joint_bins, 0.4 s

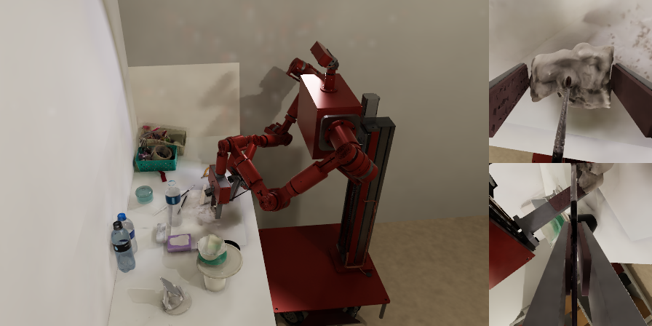R joints 124 -106 -121 -73 41 48 78, 404 159 133, 42 83 -36, -51 -11 -86, 4. L joints -133 -100 141 -85 -23 115 -70, 469 173 83, 14 3 -99, 21 -98 0, 68. Camera 500 1558 1260, -9 -82 -56, -99 11 0

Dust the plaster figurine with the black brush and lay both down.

130 129 125 128 129 127 132 0 127 127 128 130 127 128 127 72
